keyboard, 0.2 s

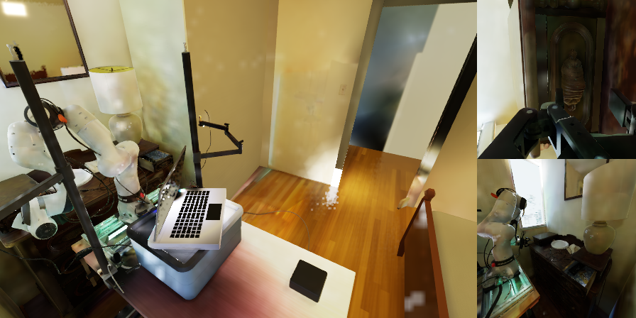R -1058 802 867, -76 30 57, 25 95 -17, 48. Camera 856, 0 47 88, 100 0 0

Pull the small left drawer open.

> x1
